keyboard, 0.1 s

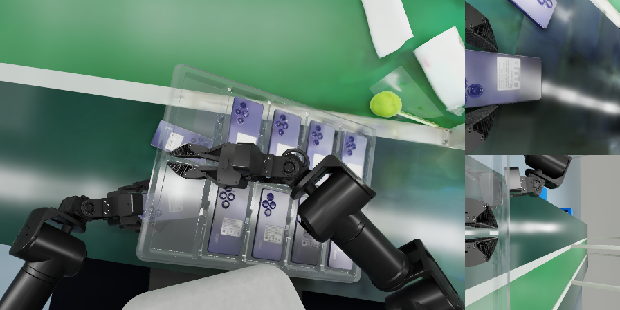R -124 762 117, -93 33 15, 16 0 99, 11. L -171 989 29, 64 76 5, 9 0 -100, 76. Camera 1011, 0 99 16, 100 0 0

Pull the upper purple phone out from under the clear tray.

R> x11 L> a2 r2 w1 x16
